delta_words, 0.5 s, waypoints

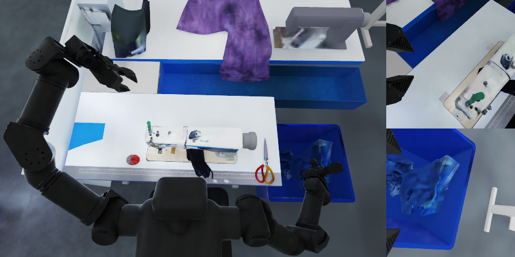R 728 1287 154, 56 81 18, 27 3 -96, 108. L -265 772 449, 33 93 17, -70 36 -61, 39. Camera 1209, -1 95 31, 100 1 0

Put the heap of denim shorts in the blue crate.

done
